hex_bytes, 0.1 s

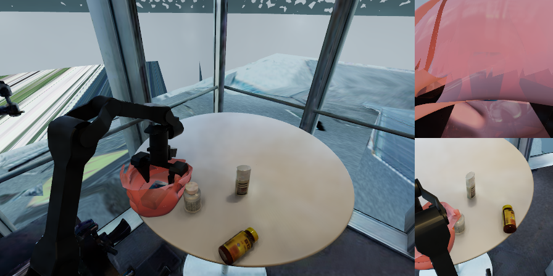R -169 500 495, -9 97 -20, 93 1 -36, 86. Camera 561, -1 54 84, 100 1 0

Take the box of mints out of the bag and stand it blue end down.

8158018648047DE7FF000
